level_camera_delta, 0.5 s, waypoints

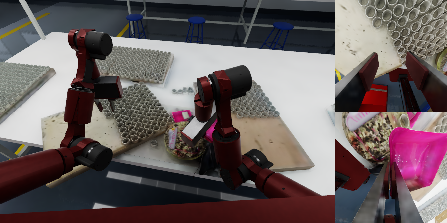R 129 507 339, 17 96 23, 66 -28 69, 3. L -255 493 461, 0 100 1, 100 0 5, 45. Base. Head -3 48. Camera 673, 0 74 67, 100 0 0

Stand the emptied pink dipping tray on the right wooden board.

R655571542498530497497 L500500500500500500499 E500499
